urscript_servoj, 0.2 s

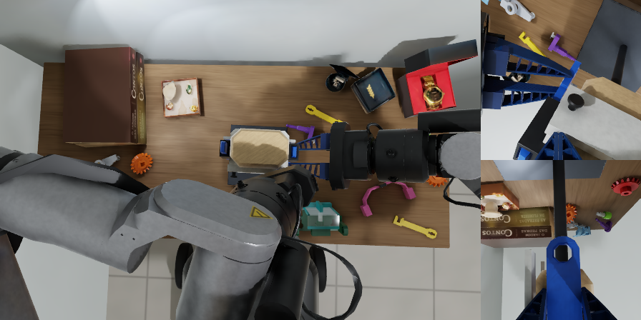R joints -40 -70 50 -100 -132 47 6, 340 -74 213, 3 86 -50, -100 3 0, 25. L joints -98 43 -64 -128 77 83 140, 307 -42 310, 31 -27 -91, -29 89 -36, 0. Camera 292 5 858, 6 4 -100, 1 -100 -4
servoj([-0.6905, -1.2293, 0.8703, -1.7480, -2.3085, 0.8224, 0.1044]) # right
rq_move(193) # right
servoj([-1.7180, 0.7442, -1.1222, -2.2260, 1.3387, 1.4440, 2.4436]) # left
rq_move(255) # left

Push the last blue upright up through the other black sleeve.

servoj([-0.6978, -1.2421, 0.8595, -1.7665, -2.3182, 0.8214, 0.1151]) # right
rq_move(226) # right
servoj([-1.7209, 0.7458, -1.1249, -2.2260, 1.3399, 1.4409, 2.4428]) # left
